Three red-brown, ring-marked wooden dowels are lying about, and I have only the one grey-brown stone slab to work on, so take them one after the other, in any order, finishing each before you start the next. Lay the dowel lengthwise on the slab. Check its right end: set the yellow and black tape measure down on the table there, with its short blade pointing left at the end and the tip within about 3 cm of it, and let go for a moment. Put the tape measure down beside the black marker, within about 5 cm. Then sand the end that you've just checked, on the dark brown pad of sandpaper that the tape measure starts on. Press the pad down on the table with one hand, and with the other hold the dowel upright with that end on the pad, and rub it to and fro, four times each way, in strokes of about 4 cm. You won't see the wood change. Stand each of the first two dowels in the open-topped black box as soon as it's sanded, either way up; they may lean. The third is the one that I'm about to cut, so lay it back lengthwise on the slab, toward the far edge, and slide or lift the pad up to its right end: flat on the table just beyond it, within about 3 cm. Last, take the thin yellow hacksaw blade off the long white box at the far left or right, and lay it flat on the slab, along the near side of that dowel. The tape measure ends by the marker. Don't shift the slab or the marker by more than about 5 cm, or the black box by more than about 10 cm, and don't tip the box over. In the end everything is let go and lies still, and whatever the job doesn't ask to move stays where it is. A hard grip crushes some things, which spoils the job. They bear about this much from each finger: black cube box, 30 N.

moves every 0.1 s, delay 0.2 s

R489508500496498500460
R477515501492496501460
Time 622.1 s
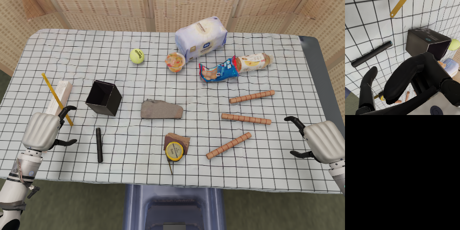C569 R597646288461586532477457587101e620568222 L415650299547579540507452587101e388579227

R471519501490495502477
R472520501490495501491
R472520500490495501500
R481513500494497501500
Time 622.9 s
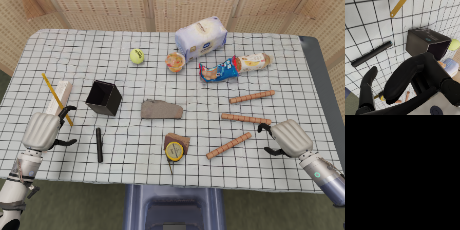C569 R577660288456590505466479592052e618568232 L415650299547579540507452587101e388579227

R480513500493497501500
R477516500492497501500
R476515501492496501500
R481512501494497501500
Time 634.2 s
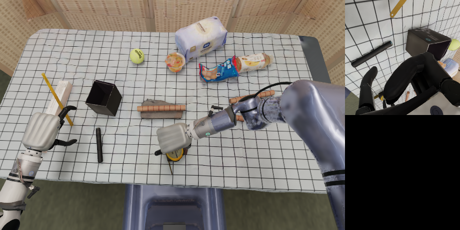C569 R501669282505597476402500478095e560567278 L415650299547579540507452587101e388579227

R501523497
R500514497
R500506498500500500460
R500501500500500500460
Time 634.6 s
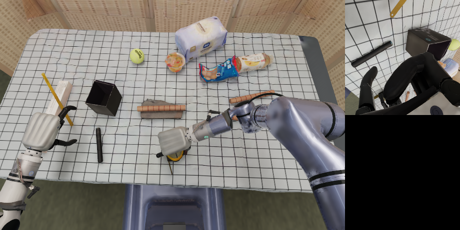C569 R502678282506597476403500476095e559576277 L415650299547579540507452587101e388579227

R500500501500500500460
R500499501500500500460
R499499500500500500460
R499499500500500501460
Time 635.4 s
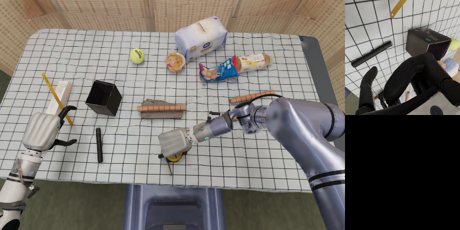C569 R503676281506597475403500476072e559575277 L415650299547579540507452587101e388579227

R499489502
R499496502
hold
R499499500
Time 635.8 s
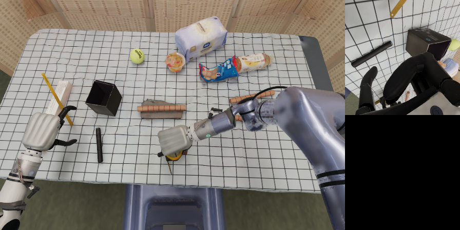C569 R502672282506597476403500476072e560569278 L415650299547579540507452587101e388579227

hold
R499499501
R499499501
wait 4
R502499502500504500490
R505499505500508500490
R509501509500513499490
R512501511500517499490
R513501512499519500490
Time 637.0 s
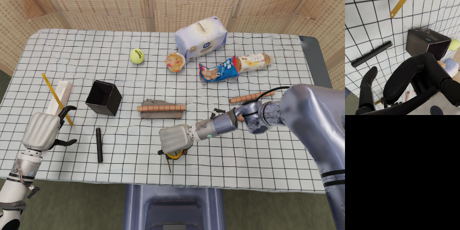C569 R503671283504597476401500484072e563568278 L415650299547579540507452587101e388579227

R514501513499520500490
R514501512499520500490
R513500512499520500490
R513500512499519500490
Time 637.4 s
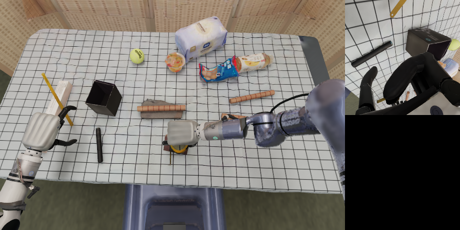C569 R509671289497597476401500514072e574567276 L415650299547579540507452587101e388579227

R513500511498519500490
R514501511498520500490
R513501511498520501490e523510488
R513501510498520501490e518510489
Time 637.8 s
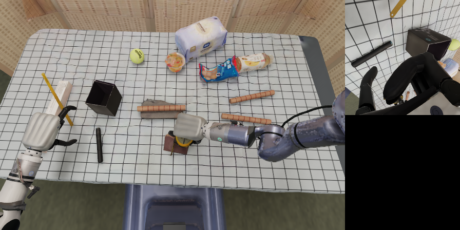C569 R514671295491597478408500540072e583568273 L415650299547579540507452587101e388579227

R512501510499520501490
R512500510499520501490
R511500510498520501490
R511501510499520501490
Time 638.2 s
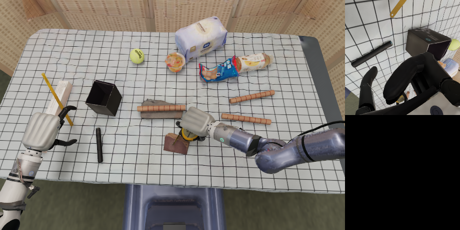C569 R519671299486597482421500561072e588571270 L415650299547579540507452587101e388579227

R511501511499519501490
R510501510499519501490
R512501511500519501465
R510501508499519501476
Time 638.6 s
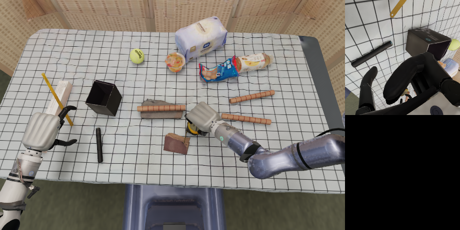C569 R525671306480597487444499583024e587575270 L415650299547579540507452587101e388579227

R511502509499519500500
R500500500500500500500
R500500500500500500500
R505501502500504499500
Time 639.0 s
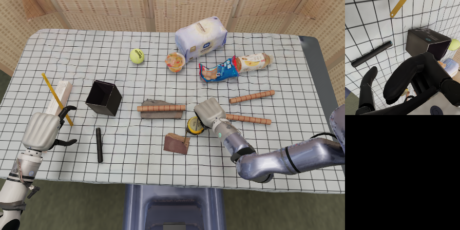C569 R528671309477597491461499592000e585578270 L415650299547579540507452587101e388579227

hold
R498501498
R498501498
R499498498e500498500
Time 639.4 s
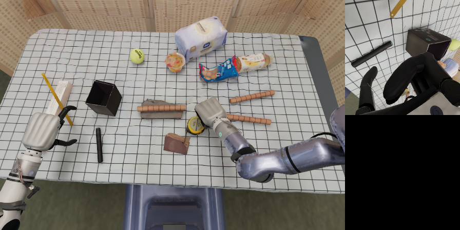C569 R529671310477597492463499593000e585577270 L415650299547579540507452587101e388579227

R500493500e502494501
R502491502e502493501
R501495501e501496501
hold
hold
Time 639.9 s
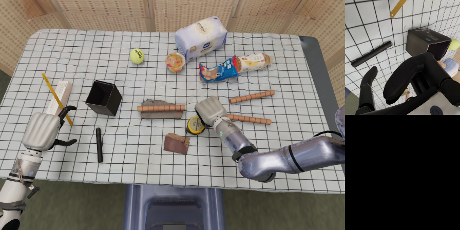C569 R529668310477597492463499593000e585576270 L415650299547579540507452587101e388579227

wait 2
R499500500500496500540
R498500499500491500540
R498500499500485499540
R498501499500482499540
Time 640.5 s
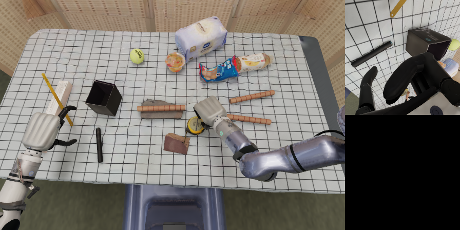C569 R528668309477597490459499591023e586575270 L415650299547579540507452587101e388579227

R498501499500481499540
R498501498500480499539
R499501499501480499525
R499501499501480499511
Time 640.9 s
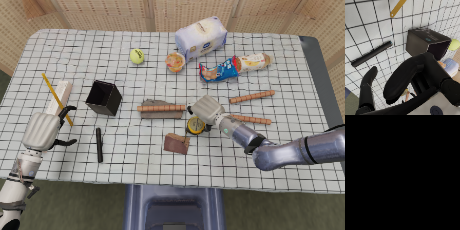C569 R526668309480597483435499576087e590570269 L415650299547579540507452587101e388579227

R499502499501480498500
R500502500502479497500
R500503500502479498500
R500503499502480498500
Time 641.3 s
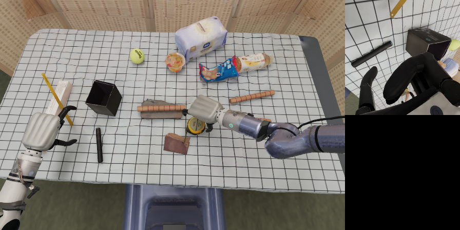C569 R524668308483596478419499559095e592569268 L415650299547579540507452587101e388579227

R497511497502486498500
R496519498501493499500
R498525496
R499523498
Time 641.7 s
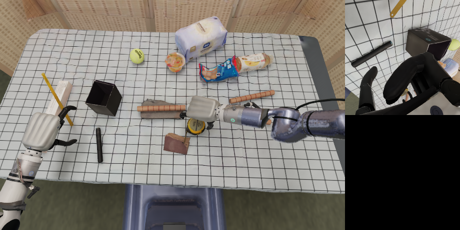C569 R524671308489597477408499540095e585569272 L415650299547579540507452587101e388579227

R500517498
R501508498500499499460
R501503499500499499460
R501501500500500500460
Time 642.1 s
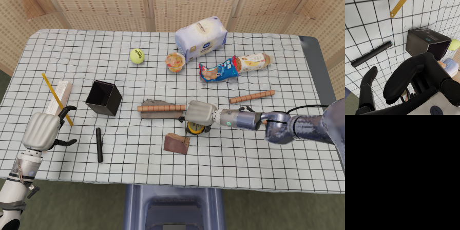C569 R523678308490597476408500539076e582576272 L415650299547579540507452587101e388579227

R501501500500500500460
R501501499500500500460
R501501499500500500460
R501494500
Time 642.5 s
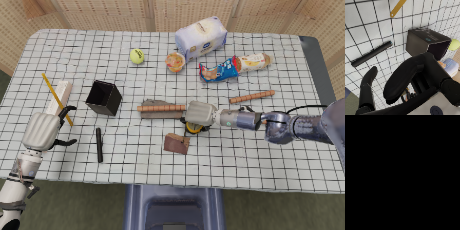C569 R523678308490597477408500539070e582576272 L415650299547579540507452587101e388579227

R500486500
R500480502
R499479503
R499487502
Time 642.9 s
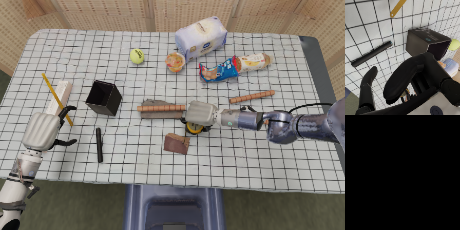C569 R523674307491597476408501538070e583573272 L415650299547579540507452587101e388579227

R499495502
R499498501
R499498501
R499498501
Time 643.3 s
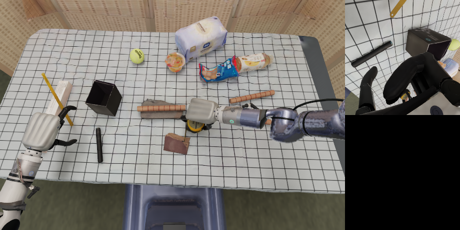C569 R523671308490597476408500539070e585569272 L415650299547579540507452587101e388579227

R499498501
R499499501
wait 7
R501500501500504500490
R502500502500509500490
R506500503499515500490
R508500504499519500490
R507501503498521500490
R506501502497521501490
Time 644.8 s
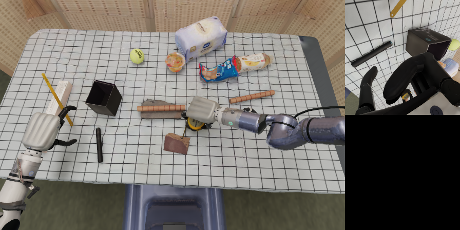C569 R525671310487597481416499554070e590571269 L415650299547579540507452587101e388579227

R505501501497522503490
R505501502498521503490
R506501502498521502490
R506501502498520501490
